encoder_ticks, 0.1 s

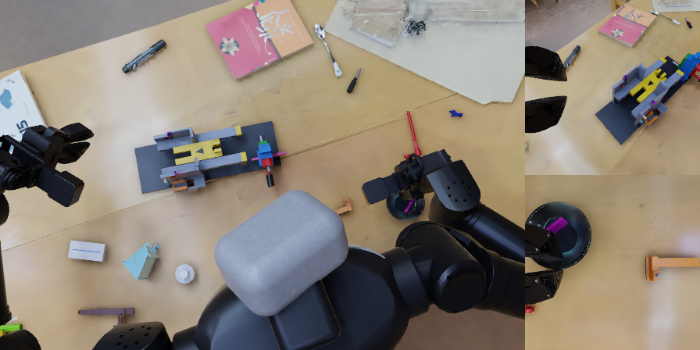R joints 52 -50 -8 -139 47 31 74, 159 -355 35, 0 0 -100, 100 0 0, 11. L joints -30 60 -17 -97 -10 -34 -81, 465 270 265, 22 -45 -87, -55 68 -49, 18. Camera 96 24 1403, 15 -6 -99, -35 -94 0
2640,1478,1952,465,2583,2398,2890,11,1707,2734,1849,940,1935,1661,1125,18

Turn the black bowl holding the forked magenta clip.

2630,1510,1956,461,2590,2458,2903,0,1707,2734,1849,940,1935,1661,1125,20
